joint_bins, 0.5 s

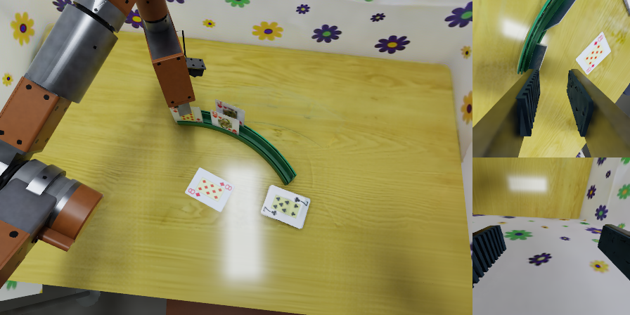R joints -9 121 129 -115 98 -132 18, 381 -362 429, 29 1 -96, 96 1 29, 88. L joints -148 -102 121 -50 -35 116 35, 556 160 122, -29 -9 -95, -91 -29 30, 24. Camera 282 67 664, 29 -1 -96, -1 -100 1

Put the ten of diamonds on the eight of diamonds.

128 128 128 128 128 128 128 255 140 131 145 98 137 127 145 70
